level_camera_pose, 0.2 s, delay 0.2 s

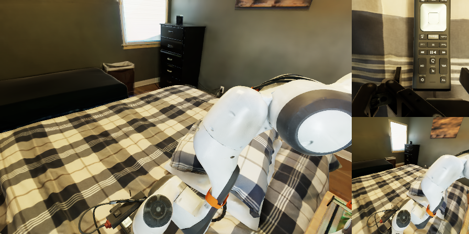R -106 718 308, -25 94 24, 69 0 72, 81. Camera 768, 3 52 85, 100 -5 0
R474680327475594524569500572081

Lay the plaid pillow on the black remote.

R476665327476594524570500571081
